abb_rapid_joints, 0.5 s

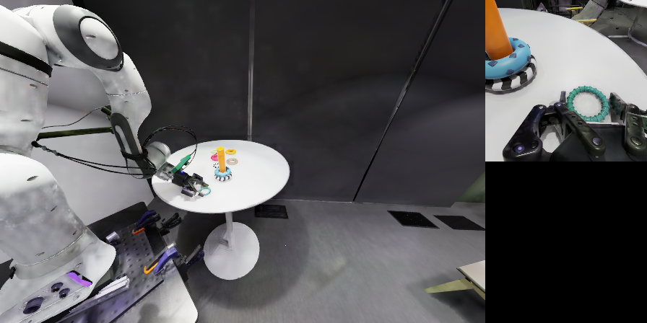R joints 24 28 8 -143 -95 118 -10, 444 57 13, 56 -66 -50, -76 -64 0, 65. Camera 192 -485 498, 61 63 -49, 72 -70 -1
MoveAbsJ [23.6,27.5,7.9,-143.0,-94.7,118.4,-9.9], vmax, fine, tool0;
g_MoveTo 64.9;

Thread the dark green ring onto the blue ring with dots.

MoveAbsJ [22.9,12.7,8.9,-148.8,-88.4,120.0,-20.0], vmax, fine, tool0;
g_MoveTo 44.3;
